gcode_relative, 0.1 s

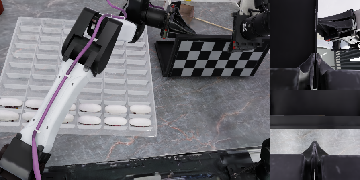R 325 -252 171, 62 3 -78, 3 -100 -1, 0. L 380 -143 172, -37 -93 5, 15 -1 99, 4. Camera -266 190 713, 61 -20 -77, -12 -98 16

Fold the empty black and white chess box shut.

T2 G91 G1 X-1.4 Y1.4 Z-3.4 A0.1 B0.0 C-0.7 S20.4
